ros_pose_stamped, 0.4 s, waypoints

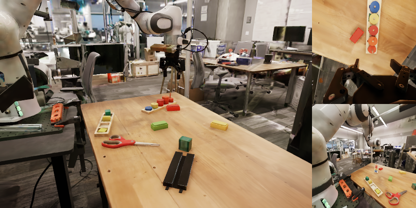R 688 97 143, -1 -2 -100, -53 84 -2, 80. Camera 329 -934 389, 24 91 -34, 97 -26 0
pose: {position: {x: 0.6878, y: 0.0966, z: 0.1432}, orientation: {x: 0.278, y: -0.960, z: 0.009, w: 0.005}}
gripper: {position: 0.0802}

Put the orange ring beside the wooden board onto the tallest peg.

pose: {position: {x: 0.6796, y: 0.0992, z: 0.1468}, orientation: {x: 0.272, y: -0.962, z: -0.001, w: 0.003}}
